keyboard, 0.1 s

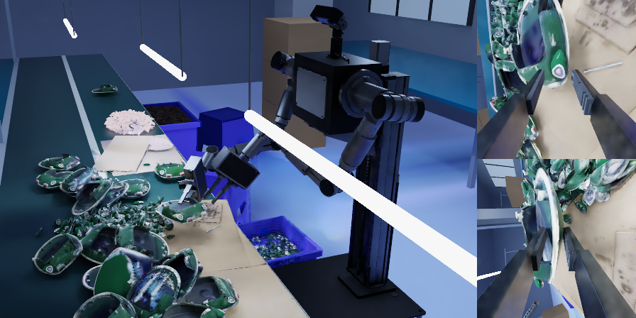R -201 794 1712, -31 34 -89, 10 94 32, 19. L -95 745 1653, -64 75 -15, 66 64 41, 32. Camera 874, 0 34 94, 100 0 0

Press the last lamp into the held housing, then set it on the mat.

R> x19 L> f1 x1
